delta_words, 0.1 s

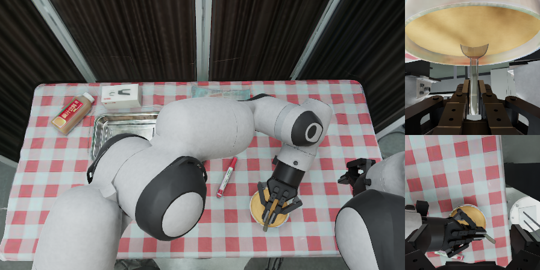R 293 585 84, -2 100 0, -15 -1 -99, 85. L 182 791 79, -37 47 -80, 90 -4 -43, 8. Camera 882, 0 93 38, 100 0 0

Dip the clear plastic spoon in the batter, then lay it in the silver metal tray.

L down 4 away 7 tipaway 2 cw 2 tipleft 2 close 8
